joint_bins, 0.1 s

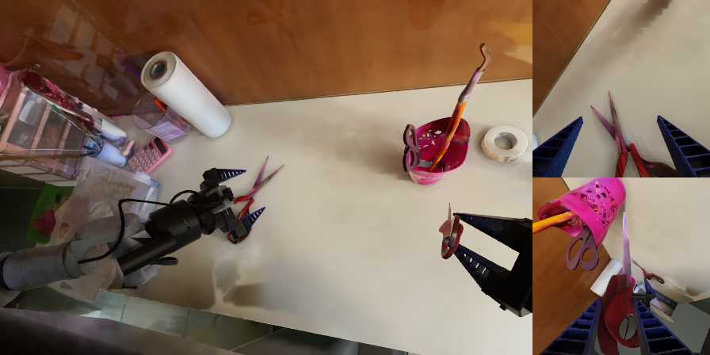R joints 31 -39 -32 -113 -114 73 -31, 239 -297 199, 55 66 -51, -79 23 -56, 41. L joints -19 63 -62 -127 -8 34 60, 321 87 82, 58 -54 -61, -81 -47 -35, 95. Camera 155 -209 703, 28 38 -88, 12 -93 -36

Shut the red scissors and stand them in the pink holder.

128 126 127 130 125 128 135 1 128 130 129 128 134 127 124 236
